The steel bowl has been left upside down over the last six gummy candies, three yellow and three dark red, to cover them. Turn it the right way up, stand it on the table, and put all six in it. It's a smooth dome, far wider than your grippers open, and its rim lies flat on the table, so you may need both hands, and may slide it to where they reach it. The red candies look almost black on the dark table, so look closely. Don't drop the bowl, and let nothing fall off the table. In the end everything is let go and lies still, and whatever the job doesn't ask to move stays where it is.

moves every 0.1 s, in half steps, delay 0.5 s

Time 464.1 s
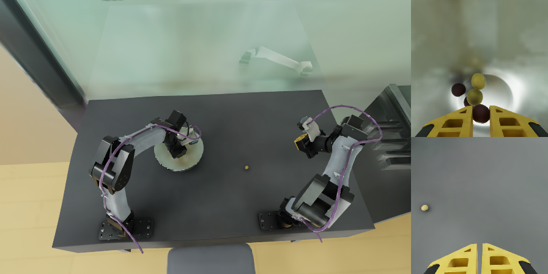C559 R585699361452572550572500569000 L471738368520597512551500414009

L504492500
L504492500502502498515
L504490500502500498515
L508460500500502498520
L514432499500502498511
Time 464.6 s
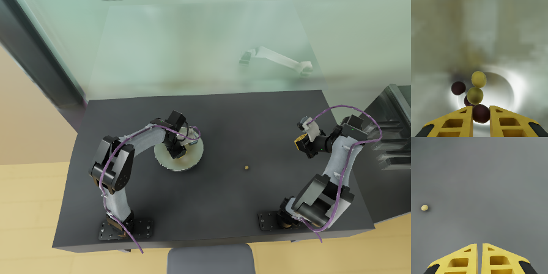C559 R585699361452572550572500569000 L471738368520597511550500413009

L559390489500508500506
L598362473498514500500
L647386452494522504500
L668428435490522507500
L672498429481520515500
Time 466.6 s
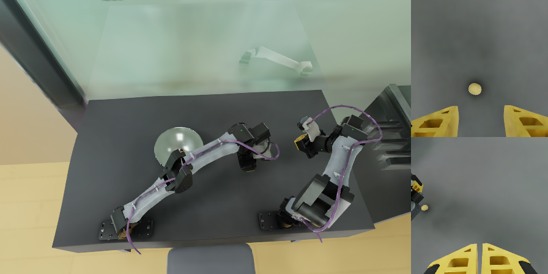C559 R585699361452572550572500569000 L545731352526596501511498401033

L498522500500498506500
L496520500
L498516498
hold
L500494498
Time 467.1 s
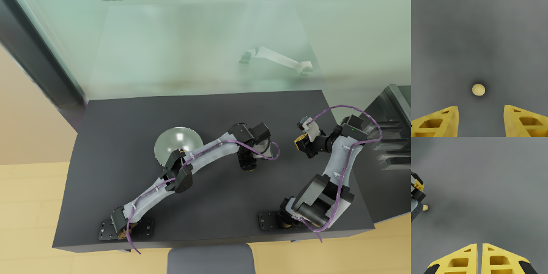C559 R585699361452572550572500569000 L545732354526597504514500401033

L502492498
L502494498
L500494498
L498498496
L496500496
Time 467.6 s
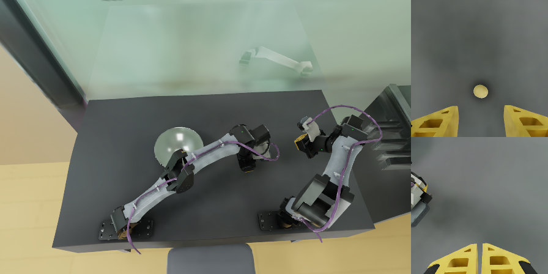C559 R585699361452572550572500569000 L544735354523597503514500401033

L496500498
hold
L498518498
L496536498
L494552498
L506538504504500492500
L521506513509500484500
L500500500500500500500
L500500500500500500500
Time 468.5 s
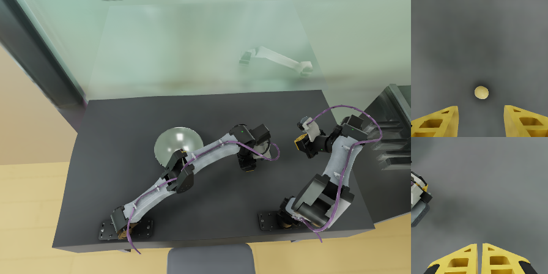C559 R585699361452572550572500569000 L543739353521598502514499401033

hold
hold
L494504498
L496504498
L498500500
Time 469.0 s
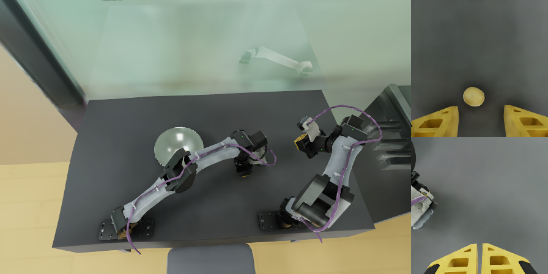C559 R585699361452572550572500569000 L542744352519598500514498401033

L502496500
L508496504
L510498505
L506504502
L500510500
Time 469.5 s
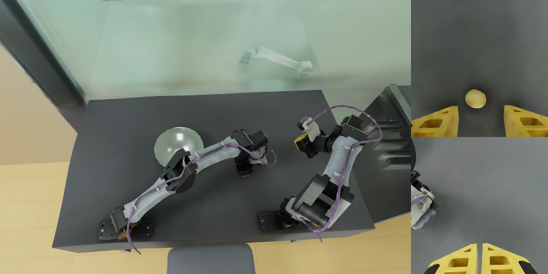C559 R585699361452572550572500569000 L542744352518598500514498401033

L496508496
L496504496
L494502496
L496500496
hold
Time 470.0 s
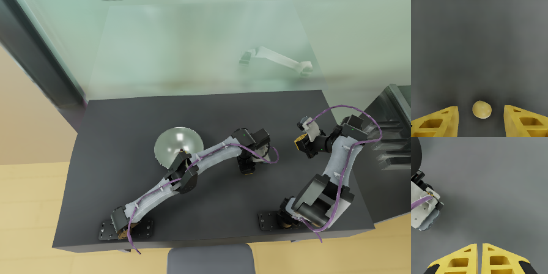C559 R585699361452572550572500569000 L545744354519598501514498401033

hold
hold
hold
hold
hold
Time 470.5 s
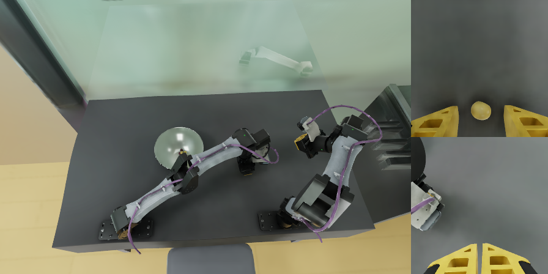C559 R585699361452572550572500569000 L544745354518598500514497401033

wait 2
L500500502500500500485
L502498502500500500485
L500498500500500500480
L498500500500500502488
L496502498498500502495
L496500498
hold
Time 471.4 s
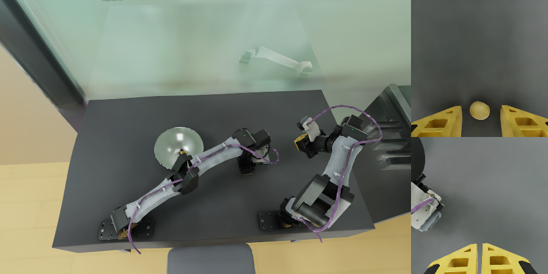C559 R585699361452572550572500569000 L545744354518598500514498401019

hold
L496482502
L494462502
L469420510500492500500
L447390519500488500500
